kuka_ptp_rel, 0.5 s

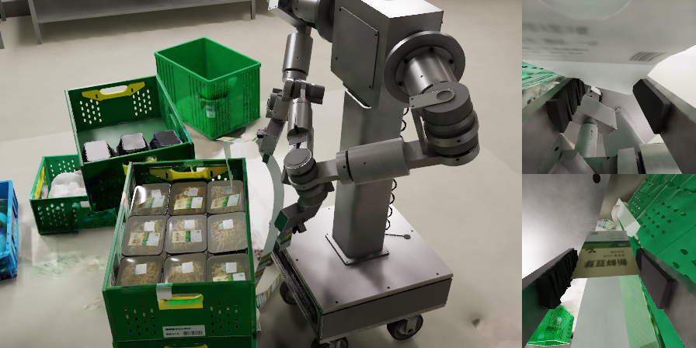R joints 124 -113 -141 -27 -5 85 -41, 209 -45 511, 17 -31 -94, 94 34 6, 54. L joints 24 100 1 -87 -57 85 -79, 272 -91 841, 9 -30 -95, -59 -79 19, 45. Camera 869 1471 1905, -28 -77 -56, -94 34 0

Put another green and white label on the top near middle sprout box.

R: GRIP(47.7)
L: PTP_REL {A1 0.36, A2 -0.18, A3 0.33, A4 0.07, A5 0.32, A6 -0.38, A7 0.03}
L: GRIP(37.3)
